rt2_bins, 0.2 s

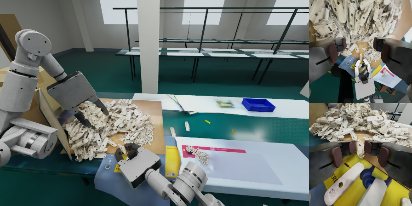R 529 186 23, 71 57 -40, 63 -78 1, 25. L 627 332 172, 21 -20 -96, 57 -77 29, 101. Base. Camera 57 -1 662, 83 0 -55, 0 -100 0

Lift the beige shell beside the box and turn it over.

0 128 128 127 128 129 128 191 128 128 128 128 128 128 3 128 128 128
